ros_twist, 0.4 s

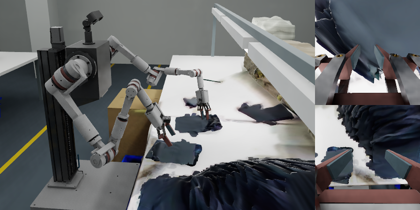R 492 -399 219, 51 9 -85, -11 -98 -17, 77. L 676 316 47, 17 -15 -97, -71 66 -23, 34. Camera 563 -1713 872, -10 93 -34, 99 11 0

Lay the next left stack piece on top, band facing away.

right_twist: {linear: {x: 0.000, y: 0.000, z: 0.000}, angular: {x: 0.00, y: 0.00, z: 0.00}}
right_gripper: {position: 0.078}
left_twist: {linear: {x: 0.000, y: 0.000, z: -0.009}, angular: {x: 0.00, y: 0.00, z: 0.00}}
left_gripper: {position: 0.036}
